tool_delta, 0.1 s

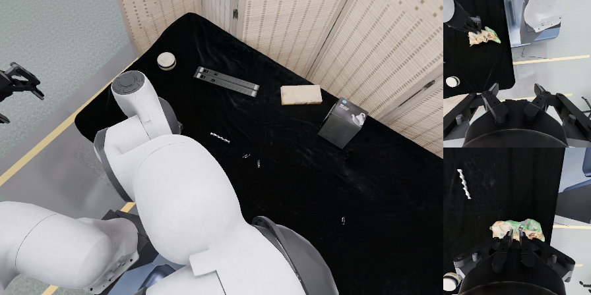R -198 735 302, -2 100 1, -61 -1 -79, 16. L -485 507 298, 0 100 -1, -70 0 -71, 85. Camera 821, 0 93 36, 100 0 0

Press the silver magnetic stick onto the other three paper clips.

R522482465501502496516 L500500500500500500501
